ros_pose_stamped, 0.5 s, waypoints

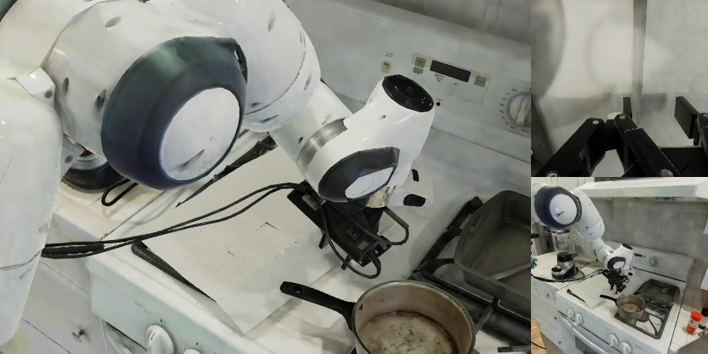R 593 151 29, -5 24 -97, -15 96 24, 43. Camera 66 -388 804, 45 62 -64, 81 -58 0
pose: {position: {x: 0.5925, y: 0.1514, z: 0.0293}, orientation: {x: 0.078, y: -0.989, z: -0.121, w: 0.015}}
gripper: {position: 0.0425}

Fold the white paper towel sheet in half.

pose: {position: {x: 0.5974, y: 0.1479, z: 0.0093}, orientation: {x: 0.080, y: -0.990, z: -0.115, w: 0.006}}
gripper: {position: 0.0429}
